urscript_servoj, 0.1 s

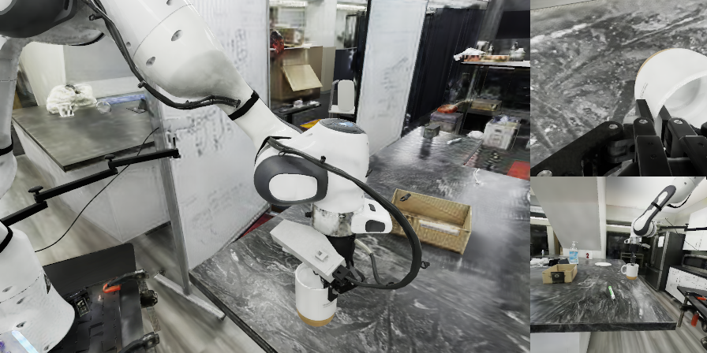R joints -7 25 -17 -117 9 143 -40, 549 -245 136, 1 -3 -100, -17 98 -3, 9. Camera 254 -564 611, 39 80 -45, 89 -45 -2
servoj([-0.1295, 0.4351, -0.2930, -2.0485, 0.1500, 2.4949, -0.6950])
rq_move(229)

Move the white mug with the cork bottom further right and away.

servoj([-0.1974, 0.5503, -0.2642, -1.8825, 0.2033, 2.4202, -0.7682])
rq_move(255)
